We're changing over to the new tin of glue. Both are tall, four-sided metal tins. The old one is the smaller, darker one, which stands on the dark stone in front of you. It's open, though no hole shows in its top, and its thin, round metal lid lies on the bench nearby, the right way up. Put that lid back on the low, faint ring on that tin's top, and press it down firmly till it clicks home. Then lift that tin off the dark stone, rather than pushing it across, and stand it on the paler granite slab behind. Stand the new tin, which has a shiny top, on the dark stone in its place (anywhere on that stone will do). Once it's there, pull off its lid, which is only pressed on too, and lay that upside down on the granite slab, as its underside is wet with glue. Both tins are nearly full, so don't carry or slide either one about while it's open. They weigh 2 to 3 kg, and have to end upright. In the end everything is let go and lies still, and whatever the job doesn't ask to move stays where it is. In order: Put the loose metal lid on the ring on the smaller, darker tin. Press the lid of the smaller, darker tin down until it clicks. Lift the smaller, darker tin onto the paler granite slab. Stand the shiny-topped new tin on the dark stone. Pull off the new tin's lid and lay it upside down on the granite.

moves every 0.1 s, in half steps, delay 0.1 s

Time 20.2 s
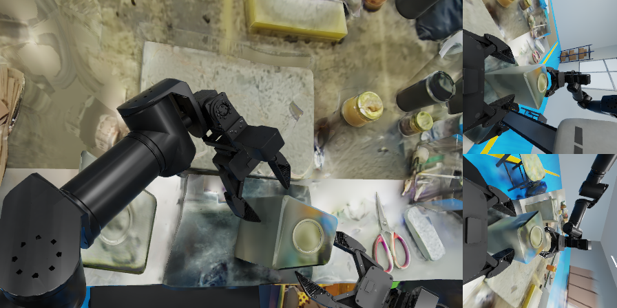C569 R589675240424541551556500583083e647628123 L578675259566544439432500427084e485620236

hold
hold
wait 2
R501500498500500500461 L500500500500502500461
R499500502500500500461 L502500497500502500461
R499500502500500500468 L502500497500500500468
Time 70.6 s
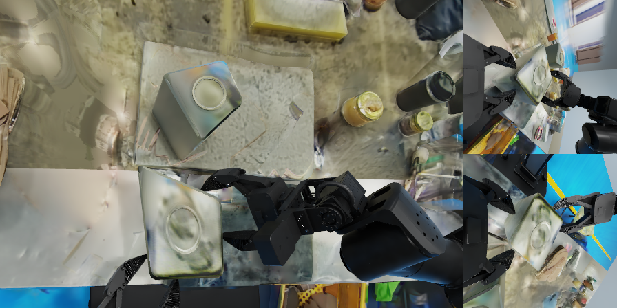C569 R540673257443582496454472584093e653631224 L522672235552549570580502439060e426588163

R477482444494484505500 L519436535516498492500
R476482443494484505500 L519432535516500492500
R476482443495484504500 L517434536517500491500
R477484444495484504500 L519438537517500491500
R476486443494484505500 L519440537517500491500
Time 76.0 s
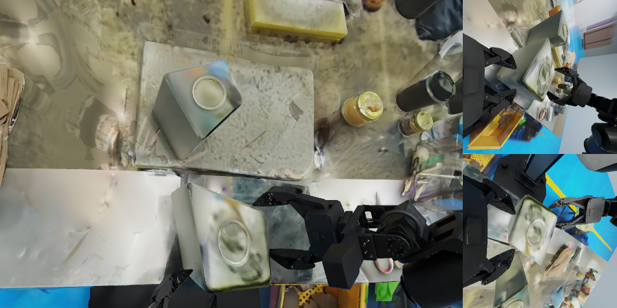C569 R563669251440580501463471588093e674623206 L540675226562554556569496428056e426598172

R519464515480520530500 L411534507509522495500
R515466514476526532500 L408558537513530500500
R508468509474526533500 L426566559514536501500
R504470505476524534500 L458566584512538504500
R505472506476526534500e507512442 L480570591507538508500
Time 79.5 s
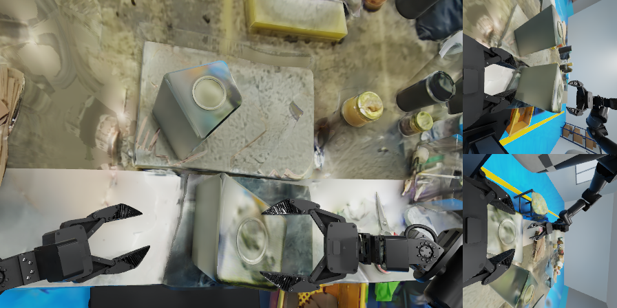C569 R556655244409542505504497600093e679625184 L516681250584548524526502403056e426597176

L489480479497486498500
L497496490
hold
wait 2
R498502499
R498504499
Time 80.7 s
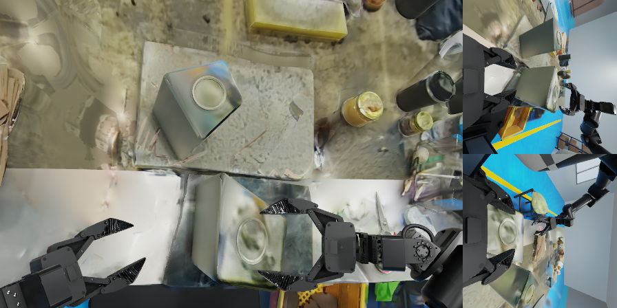C569 R556657245409542505504497600093e679626184 L513676245582547533537500407056e425589169

R498506499
R498506499
R500506497
R498506496
R500506497
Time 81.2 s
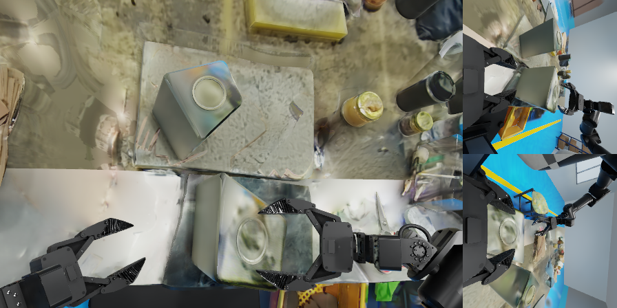C569 R556658245409542505504496600093e678627184 L513676245582547533537500407056e425589169

R500508497
R498508496
R498508496
R498508496
R500508497
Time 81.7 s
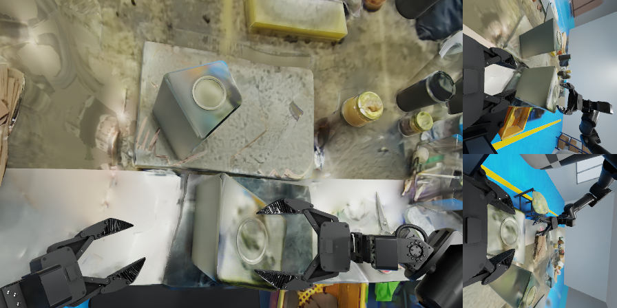C569 R556659245409542505504496600093e678627183 L513676245582547533537500407056e425589169

R498506496
R498506496
R500508497
R500508497
R501508496
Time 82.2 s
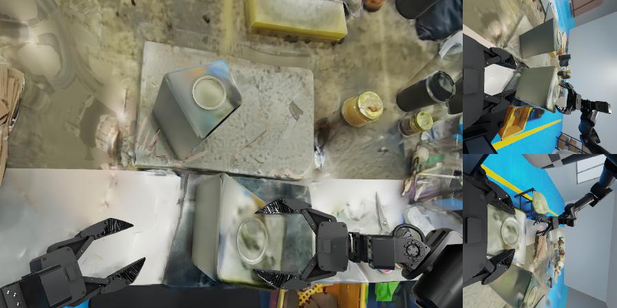C569 R555661245409542505504496600093e677628183 L513676245582547533537500407056e425589169

R501508496
R500508497
R498508496
R498506496
R500506497
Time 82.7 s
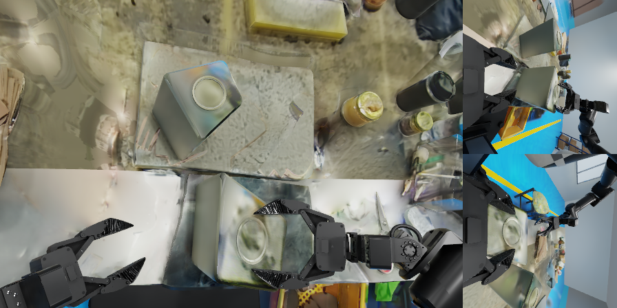C569 R555662245409542505504497600093e677628183 L513676245582547533537500407056e425589169

R500506497
R500508497
R501510496
R502512497
R500500500500500500500
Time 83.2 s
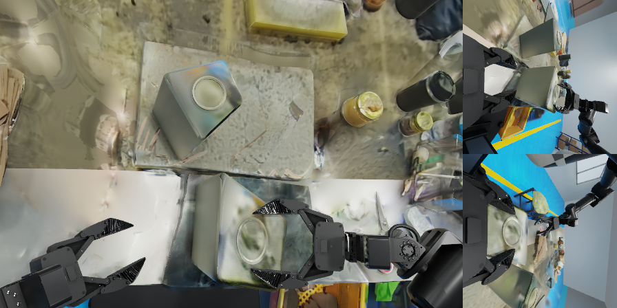C569 R555662245409541505504496600093e677629183 L513676245582547533537500407056e425589169

hold
hold
hold
R500500500500500500472
R500500500500500500472
R501500498500500500477
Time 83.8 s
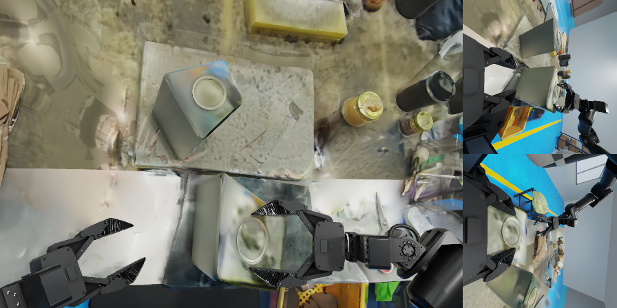C569 R555662245409541505504496600085e677629183 L513676245582547533537500407056e425589169

R501504498498500499485
R501504498498500499485
R501502498498500499485
R501498498
R501494498
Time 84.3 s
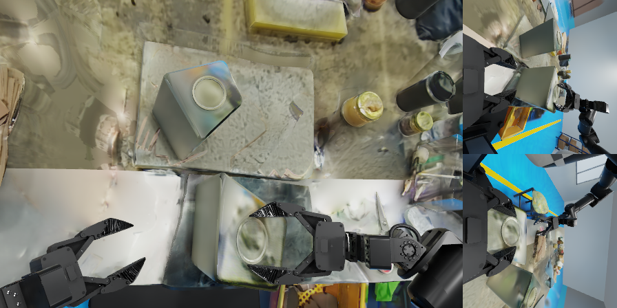C569 R555662245409541505504496600081e677629183 L513676245582547533537500407056e425589169

R501482498
R500470497
R496472499
R494480501
R497492500
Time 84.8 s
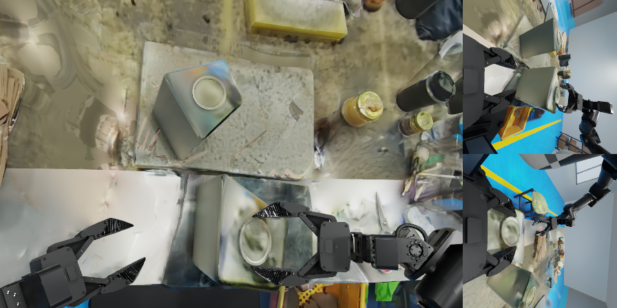C569 R555659245409542505504497600081e678628183 L513676245582547533537500407056e425589169

R497492500
R497494500
R497494500
R497494500
R497494500
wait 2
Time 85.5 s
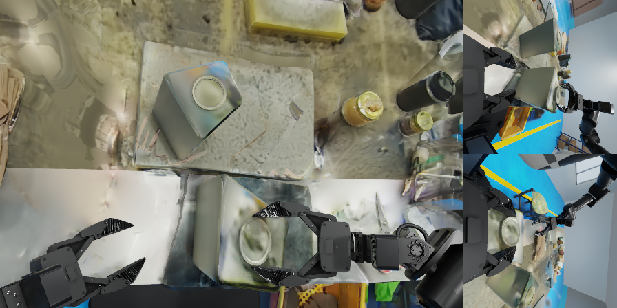C569 R555658245409541505504496600081e678627184 L513676245582547533537500407056e425589169

hold
R512476514519496495507
R524454528537494491500
R543454556567486481500
R558466575588480472500
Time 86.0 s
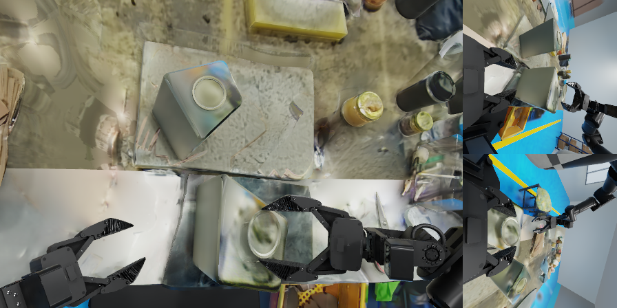C569 R558651249411544511499475597081e680623185 L513676245582547533537500407056e425589169

R567488587590480466500
R569502591590482466500e510476500
R569510594589480463500e503492502
R569516594588480462500
R567538597583476455500
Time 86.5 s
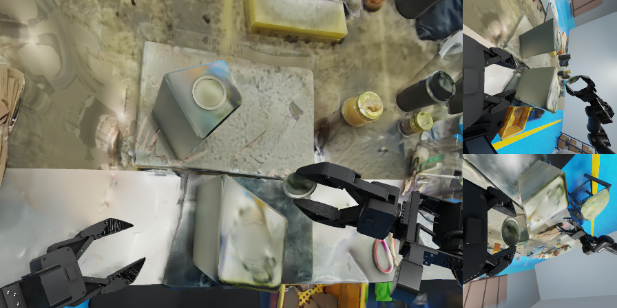C569 R574648271421550535465416541081e684615187 L513676245582547533537500407056e425589169

R563564595577474446500
R557582597572474439500
R550590592566476437500
R527554554538486464500
R523554546536486467500
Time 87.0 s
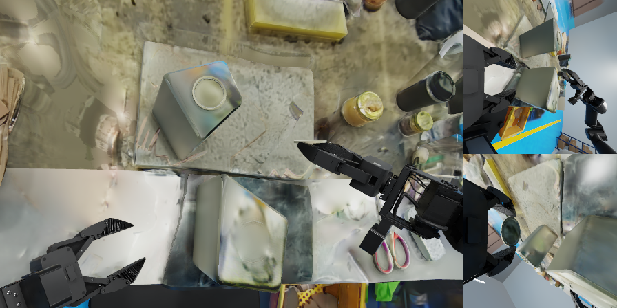C569 R588665294437556553425439475081e681619195 L513676245582547533537500407056e425589169

R522544537529488472500
R527564541531488466500
R522546540530488470500
R518584529523490470500
R524612541533488464500
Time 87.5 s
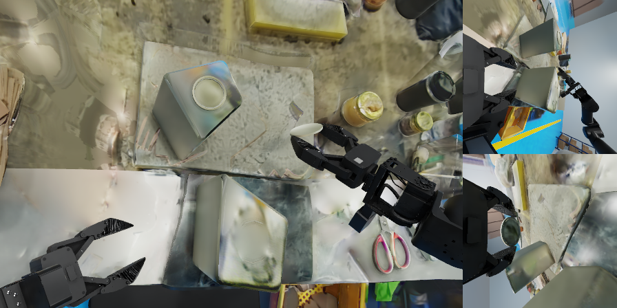C569 R594678305446555563416474452081e677624197 L513676245582547533537500407056e425589169

R514628521519492472500
R508614506507496481500
R505580506505498486500
R506560505505500491500
R503542502
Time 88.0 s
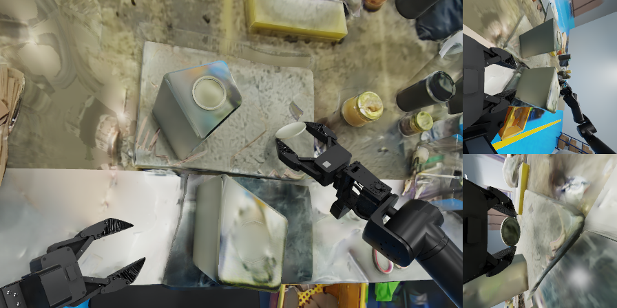C569 R597702310453556569416498445081e670633198 L513676245582547533537500407056e425589169

R503538500
R504530498
R504526495
R507522491
R512522481
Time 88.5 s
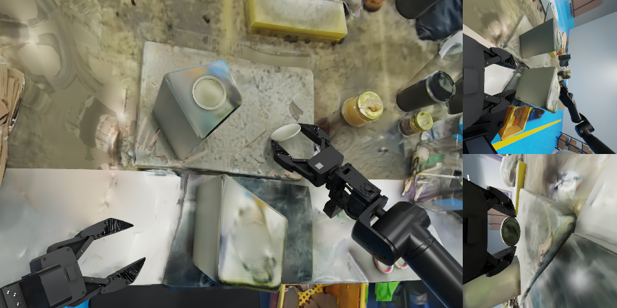C569 R597709311454555570416500445081e667636198 L513676245582547533537500407056e425589169

R513524480
R515524481
R515530481
R515532481
R512528484
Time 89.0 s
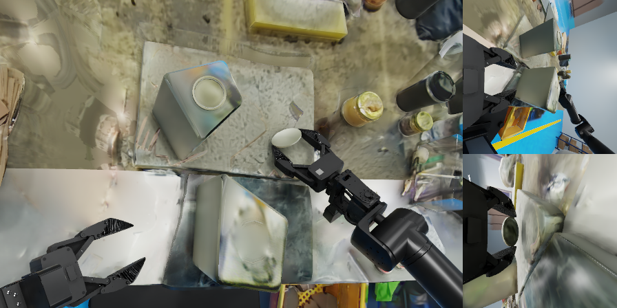C569 R599712308454554570417500445081e668637196 L513676245582547533537500407056e425589169

R508524486
R505516491
R503512492
R502510494
R502510494
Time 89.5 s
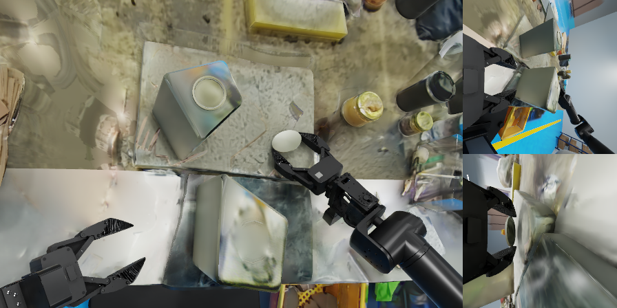C569 R600715307454555570416500445081e667637196 L513676245582547533537500407056e425589169

R502510494
R502506494
R502504497
hold
hold
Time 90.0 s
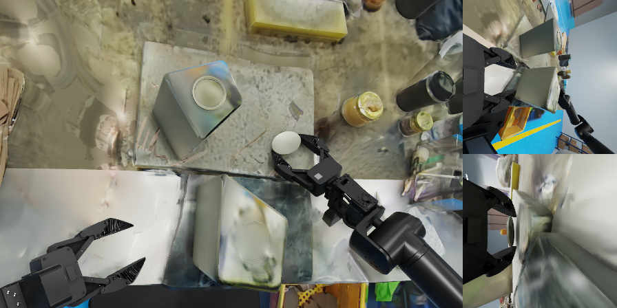C569 R600716306454555570416500445081e667637195 L513676245582547533537500407056e425589169

hold
R502500501500500500514
R500500500500500500511
R500492500500500500509
R500488500
